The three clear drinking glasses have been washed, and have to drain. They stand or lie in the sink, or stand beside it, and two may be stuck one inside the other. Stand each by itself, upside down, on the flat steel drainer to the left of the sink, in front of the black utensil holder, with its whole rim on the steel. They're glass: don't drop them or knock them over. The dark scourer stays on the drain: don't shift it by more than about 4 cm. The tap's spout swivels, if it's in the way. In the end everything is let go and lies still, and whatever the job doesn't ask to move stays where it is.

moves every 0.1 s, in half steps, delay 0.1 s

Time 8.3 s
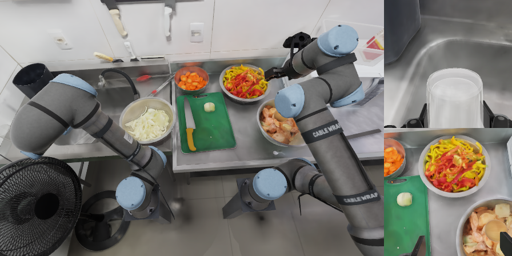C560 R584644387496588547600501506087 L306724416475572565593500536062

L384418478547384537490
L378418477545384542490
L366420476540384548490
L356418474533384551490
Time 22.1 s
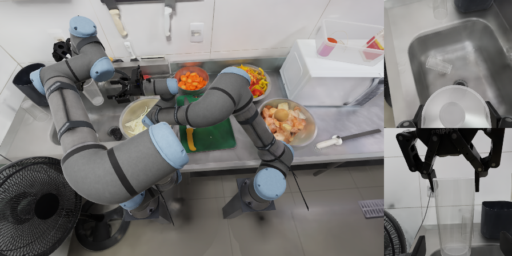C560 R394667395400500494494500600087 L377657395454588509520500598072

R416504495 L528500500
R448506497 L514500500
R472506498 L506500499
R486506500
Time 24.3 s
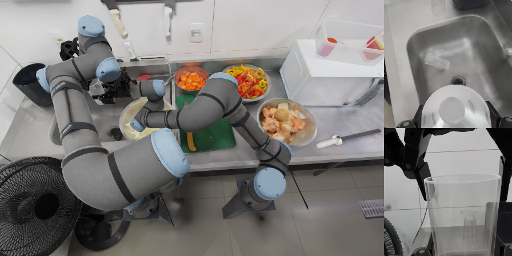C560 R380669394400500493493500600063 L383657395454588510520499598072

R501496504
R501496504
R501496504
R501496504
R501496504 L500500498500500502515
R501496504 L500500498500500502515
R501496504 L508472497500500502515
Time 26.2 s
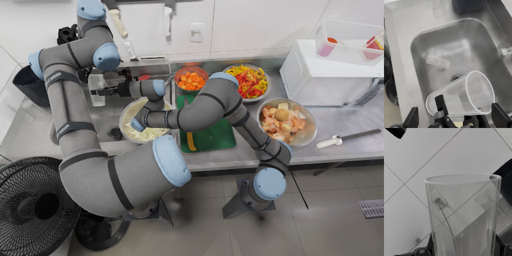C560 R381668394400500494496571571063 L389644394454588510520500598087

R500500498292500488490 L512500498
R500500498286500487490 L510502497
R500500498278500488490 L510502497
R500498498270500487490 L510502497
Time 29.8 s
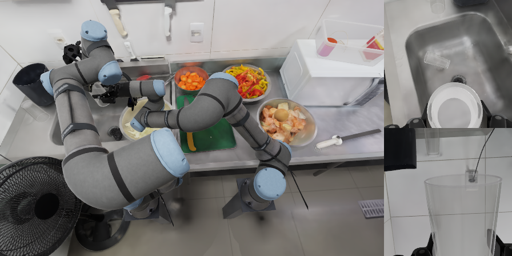C560 R381668394400500494506499400063 L383661395454588510520500598058

hold
R500498498502500500525
R500498498502500500525
R500498498502500500525
R500498498502500500525
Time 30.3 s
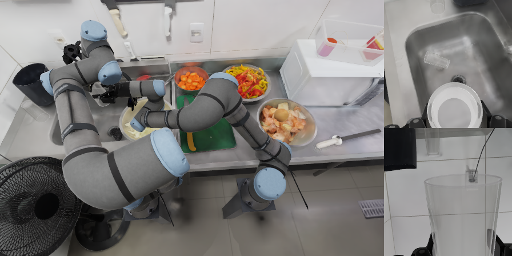C560 R381668394400500494506500400063 L383661395454588510520500598058

R524498501500502500524 L468498498
R550498503500506500507 L438498496
R594496505500510500500 L386502493
R632496510500516500500 L342508491500502502490
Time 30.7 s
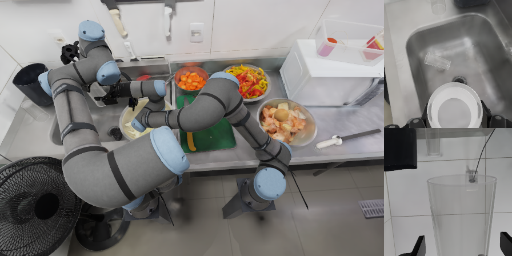C560 R383669394400500495505500400088 L380661395454588510520500598058

R664498512500520500500 L308522486502506502490
R686498513500522500500 L286534483501508504490
R692498514500522500500 L274546481501510504490
R692498514500522500500 L271556479501512504490
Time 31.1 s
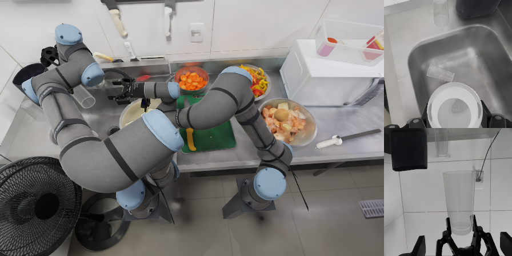C560 R401668396400500502498500400088 L358663394454588511522500598058

R676498512500520500500 L269566477501514504490
R658498509500520500500 L269570477501514504490
R630498508500516500500 L269574477501516506490
R606498506500514500500 L269578477501516506490
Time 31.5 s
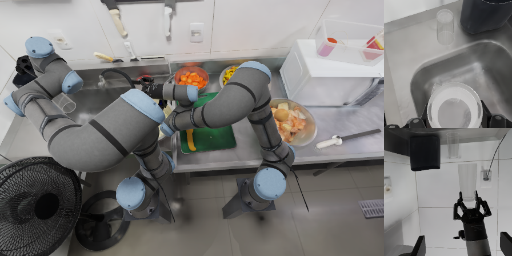C560 R422668397401500511489500401088 L331671392453587513527500596058

R572498504500508500500 L271580477501518506490
R546498502 L271584477501518506490
R526498502 L273588477501518504490
R514498500 L273590477501516504490
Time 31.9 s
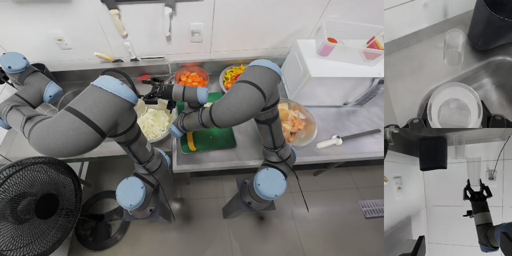C560 R432668398401501515485500401088 L303680389452586517534500594058

R506498499 L275594477503516505490
L277598478503514505490
L285604479503514505490
L291608480501512504490
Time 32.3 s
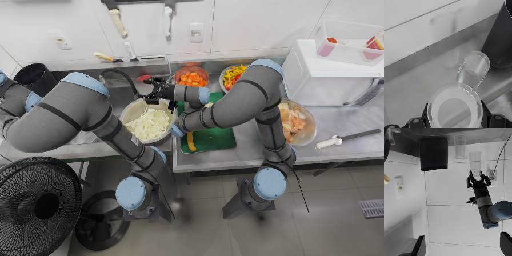C560 R433668398401500516484500401088 L276692387452585521540500592058

L327616483501510504490
L361620485502506502490
L407612489
L444604494
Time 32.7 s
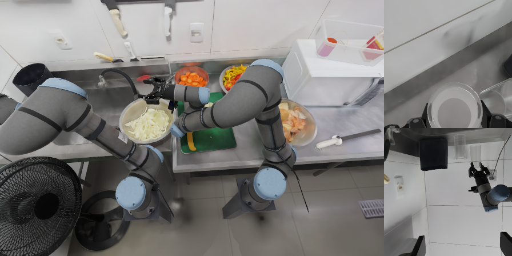C560 R433668398401500516484500401088 L255705384452584524544500590058

L470574498
L486548500
L494526501
L498514502
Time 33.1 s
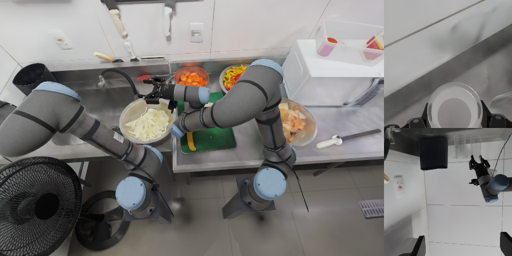C560 R433668398401500515485500401088 L249715384452584524544499590058

L500508500
L500504500
hold
hold
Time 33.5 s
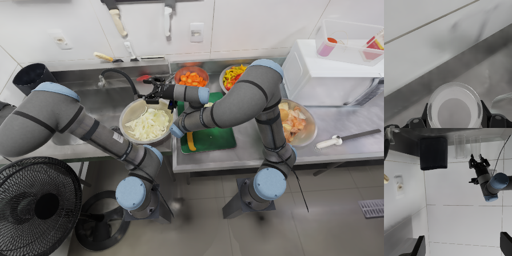C560 R433668398401500515485500401088 L249716384452584524544499590058

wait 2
L500500500
L502502500
L502504500
L502506500
L500506500
L500508500
L500508500
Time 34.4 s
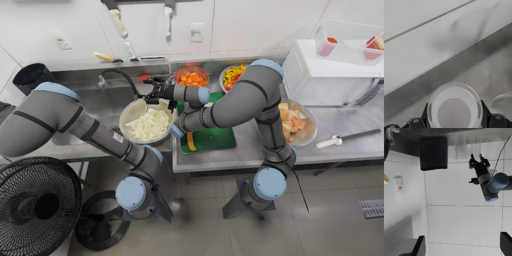C560 R433668398401500515485500401088 L249717384452584524544499590058

L500510500
L500510500
L500510502
L500510502
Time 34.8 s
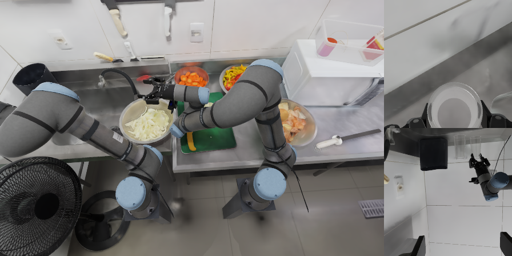C560 R433668398401500515485500401088 L249718384452584525544499590058

L500510500
L500512500
L500500500
hold
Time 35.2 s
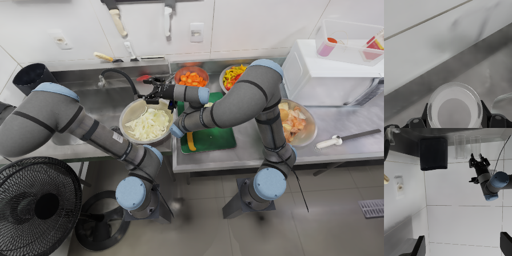C560 R433668398401500515485500401088 L249718384451584525544499590058

L500498500
L500496500
L500494500
L500492500
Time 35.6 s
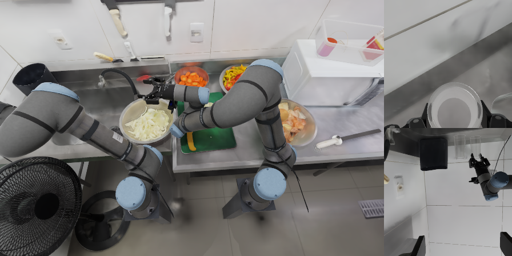C560 R433668398401500515485500401088 L249718384452584525544499590058

L500492500
L500492500
L500492500
L500492500
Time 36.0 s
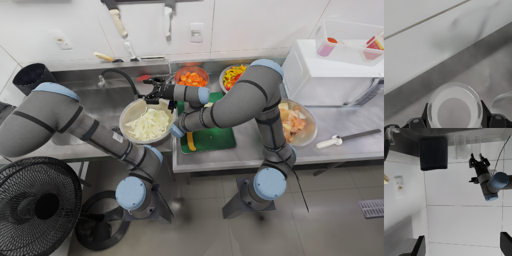C560 R433668398401500515485500401088 L249718384452584524544499590058

L498494500
L498494500
hold
hold
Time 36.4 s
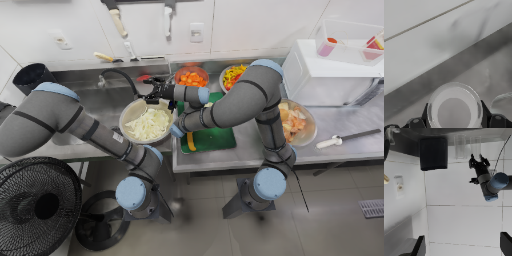C560 R433668398401500515485500401088 L249717384452584524544499590058

hold
hold
hold
hold
L500502500500500500530
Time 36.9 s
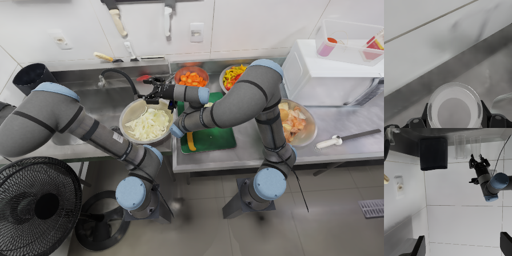C560 R433668398401500515485500401088 L249717384452584525544499590058

L500504500500500500530
L500502500500500500530
L502502500500500500530
L511476495500500500529
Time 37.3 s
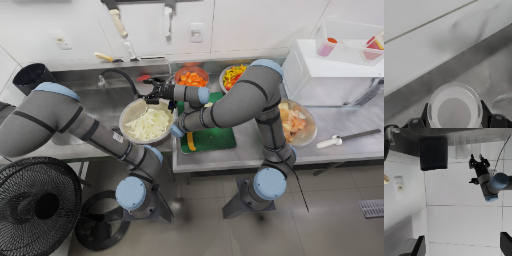C560 R433668398401500515485500401088 L249717384452584525544499590068

L519452491500500500511
L544412486498504498500
L565378481497510495500
L610406491490526485500
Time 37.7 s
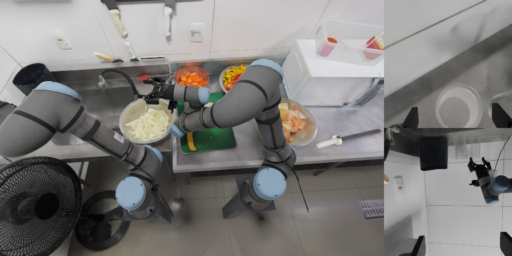C560 R433668398401500515485500401088 L251712383452584525545499589088

L651444502485540476500
L677504518476558467500
L691552532467574459500
L688588540458586456500
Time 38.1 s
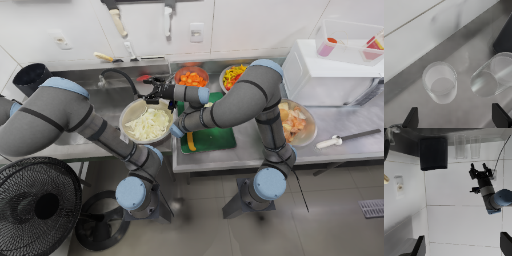C560 R433668398401500515485500401088 L266704383463589526557500582088

L682608543452594455500
L670618543445598460500
L658624544440600464500
L647630544435600471500
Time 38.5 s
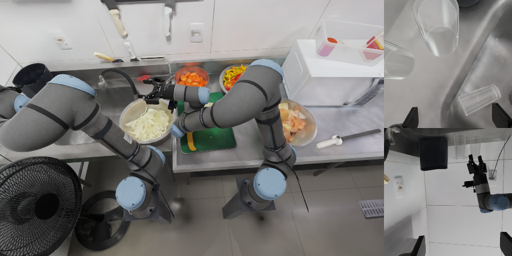C560 R433668398401500515485500401088 L288715388488598517583501555088

L639632543431602476500
L633638546427602484500
L629642548427602490500
L622650553428600498500
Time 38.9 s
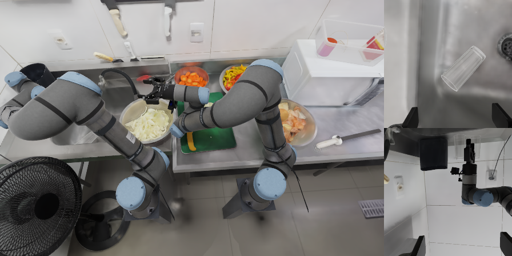C560 R433668398401500515485500401088 L305731393499600491599502516088

L619658559428600506500
L606668567434594513500
L597676572439588516500
L571670574449574517500
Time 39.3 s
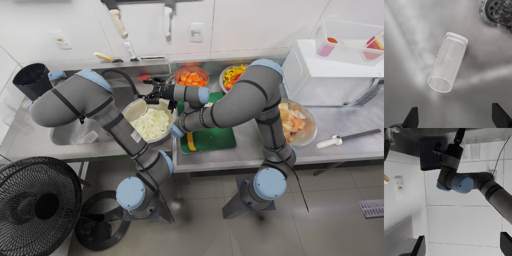C560 R433668398401500515485500401088 L319750400489593464597502474088

L546662575459560517500
L520638547472542512500
L499618524483526510500
L495582507489516505500
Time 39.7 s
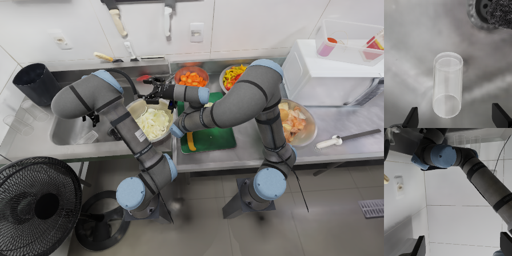C560 R433668398401500515485500401088 L325769408472584454586501449088

L494554499494508503500
L496530497
L498516498
L500508498
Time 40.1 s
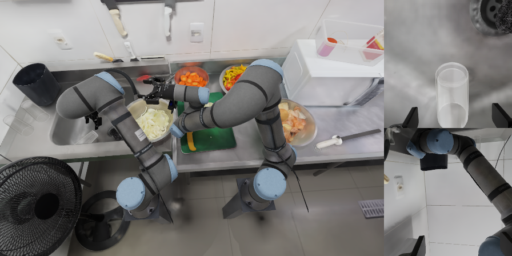C560 R433668398401500515485500401088 L324777409468582452584501445088

L500506500
hold
hold
hold
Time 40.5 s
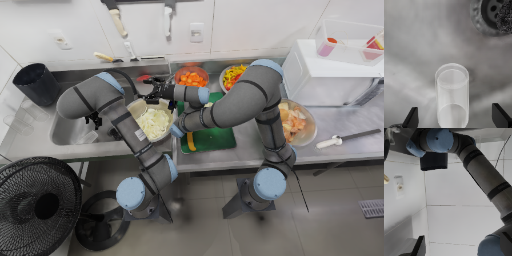C560 R433668398401500515485500401088 L324777409467582452583501445088

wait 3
L494516487
L485532474
L475556460500498498500
L469574447
L465582445
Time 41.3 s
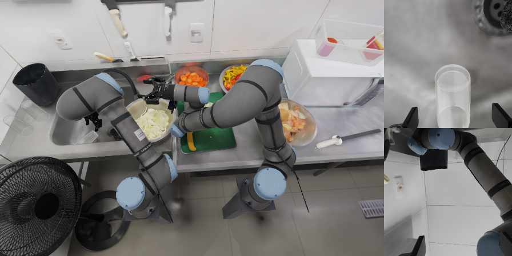C560 R433668398401500515485500401088 L323781407468582452583501445088

L465586445
L470578452
L475568458
L484546470
